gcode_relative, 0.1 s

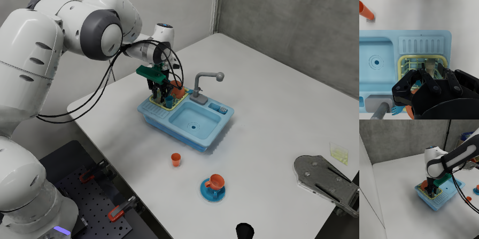R 604 230 114, -20 -3 -98, -20 98 1, 42. Camera 98 -436 878, 47 48 -74, 72 -69 1

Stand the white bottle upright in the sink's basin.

G91 G1 X-0.6 Y-0.3 Z-2.0 A0.0 B0.0 C0.0 S42.0
